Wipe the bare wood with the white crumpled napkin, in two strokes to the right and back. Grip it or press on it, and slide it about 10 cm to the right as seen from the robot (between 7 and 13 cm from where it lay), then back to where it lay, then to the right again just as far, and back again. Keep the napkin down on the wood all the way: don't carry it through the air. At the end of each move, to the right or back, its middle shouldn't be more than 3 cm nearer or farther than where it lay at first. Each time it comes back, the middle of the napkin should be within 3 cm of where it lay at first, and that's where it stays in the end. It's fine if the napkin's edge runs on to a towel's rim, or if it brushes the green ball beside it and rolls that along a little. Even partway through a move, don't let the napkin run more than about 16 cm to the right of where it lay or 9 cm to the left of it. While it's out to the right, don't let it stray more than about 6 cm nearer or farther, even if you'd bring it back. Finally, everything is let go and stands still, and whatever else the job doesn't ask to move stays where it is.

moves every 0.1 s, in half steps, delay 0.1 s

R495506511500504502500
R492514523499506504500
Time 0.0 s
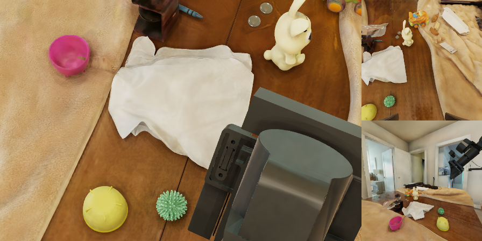C563 R521635294529568568591503458074

R483532554500516508500
R476552581497524512500
R469578614496536518500
R467590630495546519500
R465594644499556520495
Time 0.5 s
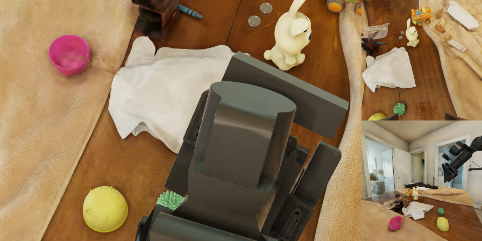C563 R514642307529571564587507452074

R464594652501562521495
R464590652503564521500
R463590645503562521500
R469586620500558518500
R472586592494552517500
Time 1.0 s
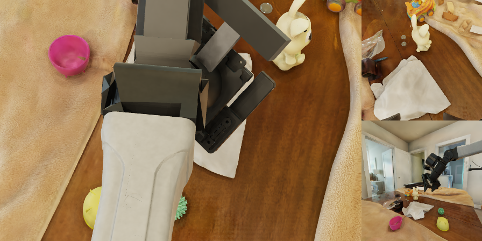C563 R504658340537575555567519429068

R480578551488540514500
R485570521485530511500
R492558492482520506500
R496550481481514502500
R497546477482508500500
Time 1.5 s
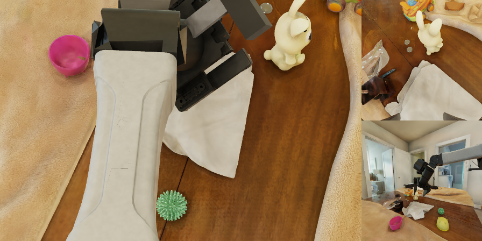C563 R501664354541576551550527418068

R495548476482506500500
R495550478482504500500
R495548478482504500500
R496544483484502498500
R497530487488502499500
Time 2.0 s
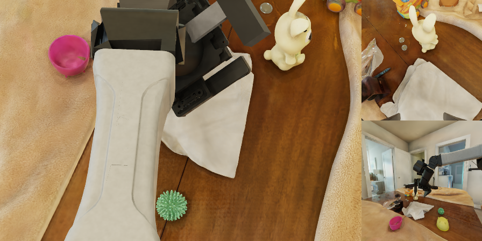C563 R500667352542578546548524416068

R499510494
hold
R501492504
R501492504
R501496502
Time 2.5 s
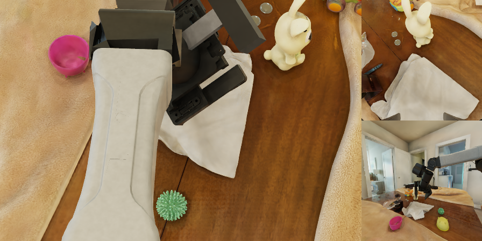C563 R500670351543580542548519414068

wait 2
R501496502
R501498502
R501498502
hold
R505506514502498500460
R510516525502498500460
R517532541502498500474
R521550548
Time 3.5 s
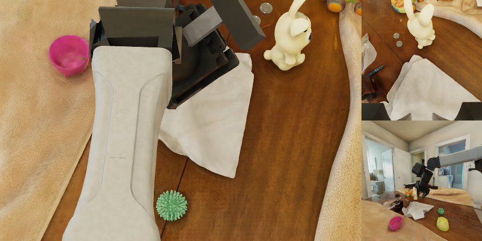C563 R500670354543579544548521415019

R522564544498498500509
R524564539
R518556527
R511544521
R506532516506496501500
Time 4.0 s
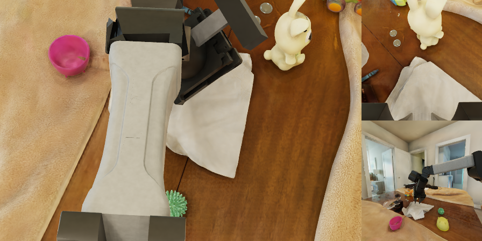C563 R503681359543580541547519414029

R503532511
R503530503
R503520503
R503514503
R503512503
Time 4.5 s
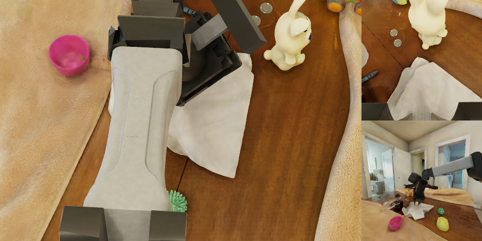C563 R503683360544579543547520414029

R504512501
R504512501
R504512499
R502508499
R500504500
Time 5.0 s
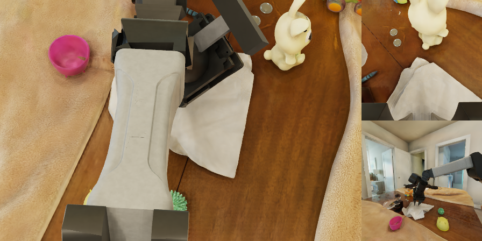C563 R504685360543579543548521415029

hold
R499502498
R499502498
R499502498
R499502498
R499502498
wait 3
R499502498498500500471
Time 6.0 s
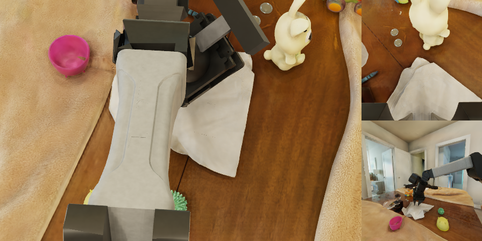C563 R504685361542579544549521415029

R499502498498500500471
R499504496498500500485
R499504496498500500493
R499502496498500500493
R500500498498500500493
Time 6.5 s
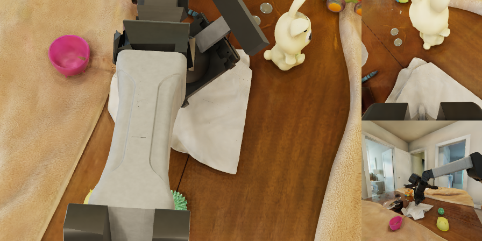C563 R504685361542579544549521415007

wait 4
R507492487498504500493
R513484479498510500493
R529482456498518500493
R547480433498526500493
R572478423499532498493
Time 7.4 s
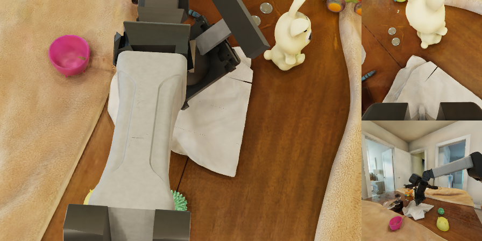C563 R504685358542580542547521414007

R593478432503534497493
R601476454505530495493
R601476473507524496493
R583476489510516494493
R561476496510510494493
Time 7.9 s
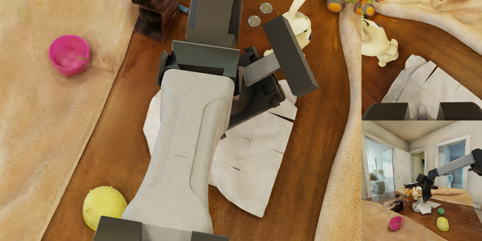C563 R519685347547582532533518407007

R524476504510504494493
R498474510510502494493
R468476515510498494493
R446474518510496494493
R422474533509490496493
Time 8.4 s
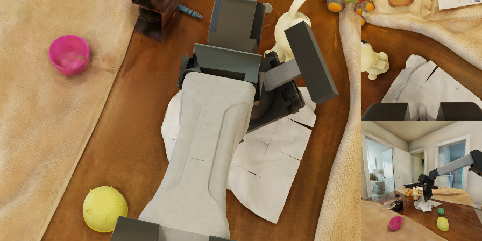C563 R523685346550581530530516406007

R404474547511484498493
R409474562510480500493
R427476573510478500493
R454488565508482502493
R471502544502486500493
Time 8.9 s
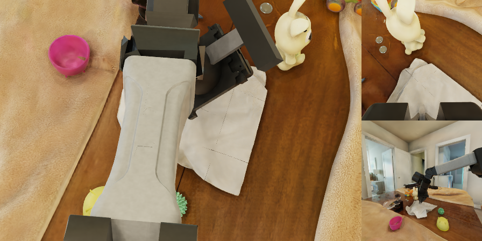C563 R507682356546579540542520411007

R489506512498494501493
R499502494500500500493
R518498469500510500493
R536496453502518500493
R561474453508524500493
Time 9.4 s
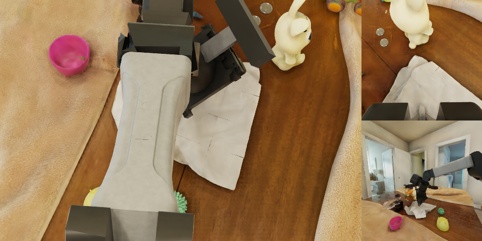C563 R506686355545581538543517412007

R583474446507528498493
R599474464509526498493
R600474479511520497493
R580474494512514495493
R557472501512508495493
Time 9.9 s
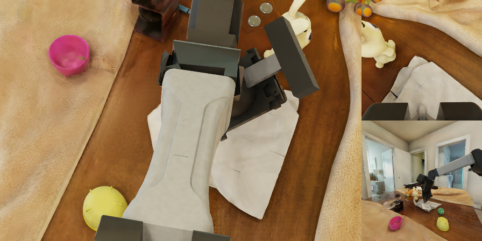C563 R520686347548582531531517407007

R521472507509502496493
R496474509509500496493
R467472517511496497493
R446474520511496497493
R424472535511490497493
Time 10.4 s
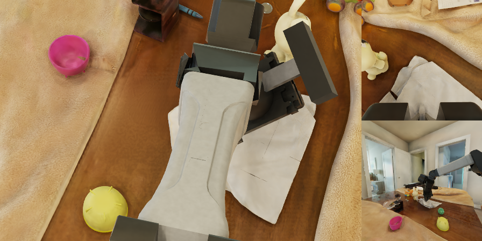C563 R523686346550581530530516406007

R404472549511484498493
R411472563511480498493
R426474575510478500493
R456488563508482500493
R471502544502484500493
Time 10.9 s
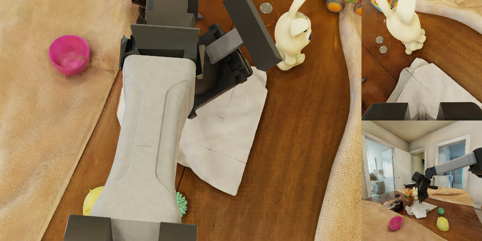C563 R506681357545579541543521412007

R483506519498490500493
R488502514500494500493
R487498509
R489494512
R488494514
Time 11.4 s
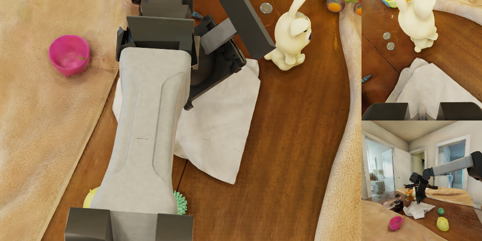C563 R506683358545580540545519413007

R488494514
R489494512
R492498508
R496500507
R501500506
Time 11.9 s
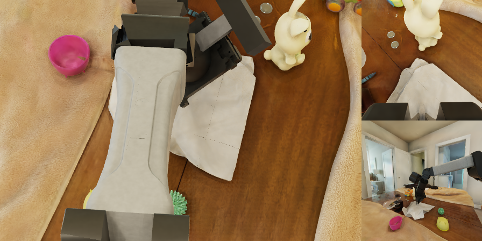C563 R504682359544580542546520413007

R503498505
R503498505
R503496505
R503496505
R503496503
R503498503
R501498502
R501498502
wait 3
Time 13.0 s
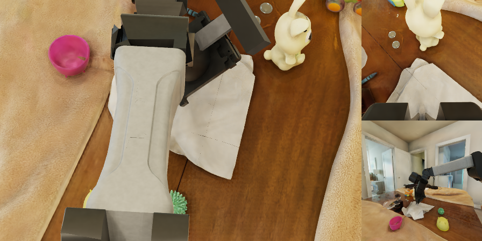C563 R504682360544579542546520414007

hold
hold
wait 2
R500500498498500500515
R500500498498500500515
R502500499498500500514
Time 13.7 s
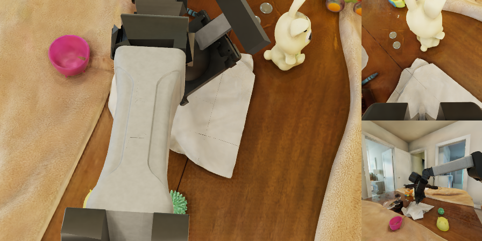C563 R504682360544579542546521414016

hold
hold
hold
hold
R499492496500500500507
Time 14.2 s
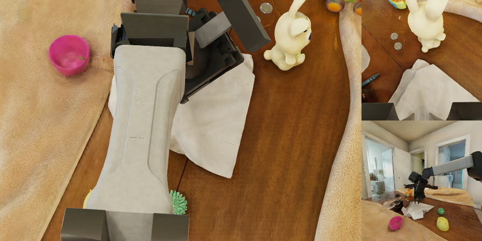C563 R504681361544579543546522414022

R499480494502500500507
R499454494508500500516
R499430494513500499510
R489406479513500499524
R478380464515500499517
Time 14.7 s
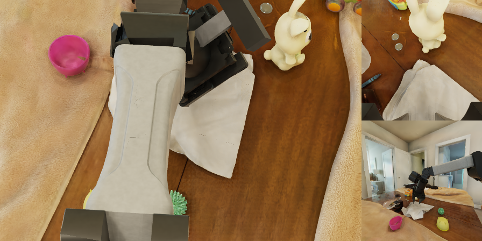C563 R504680360544578544546522414049

R466372446513500499524
R452378435511500498513
R451408437507500498508
R461438441
R480466456
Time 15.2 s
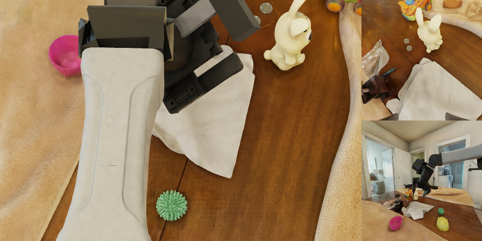C563 R497663354543575550549527417074

R496480466500508500500
R504480474500508500500
R504474476502508499500
R503472478504508499500
R503472480504506499500
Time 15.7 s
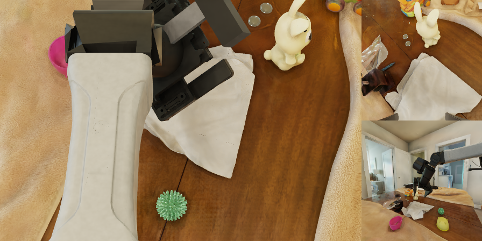C563 R495663351543577548549525417074

R502472484504506499500
R500474492
R501484496
hold
R496506499
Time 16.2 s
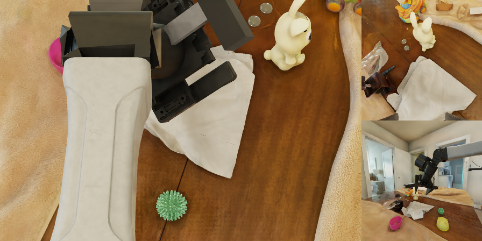C563 R496659349545575549546527416074

R496506499
R496506501
R498506500
R500506500
R500506500
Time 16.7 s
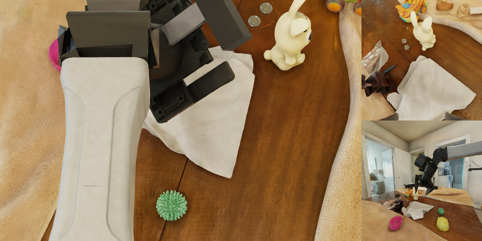C563 R496659349545575549546527416074

R502504500
hold
hold
hold
hold
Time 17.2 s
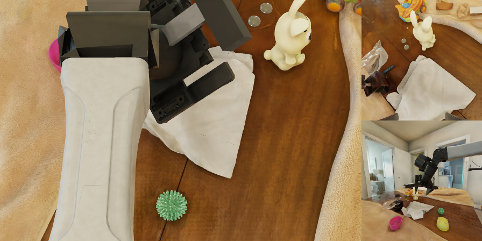C563 R496659349545575549546527416074

hold
hold
hold
hold
hold
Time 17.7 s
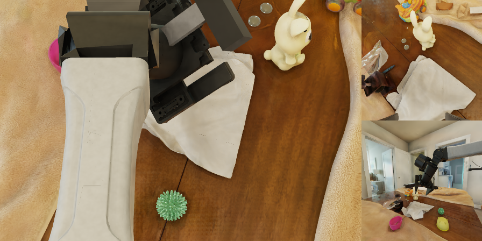C563 R496659349545575549546527416074

done
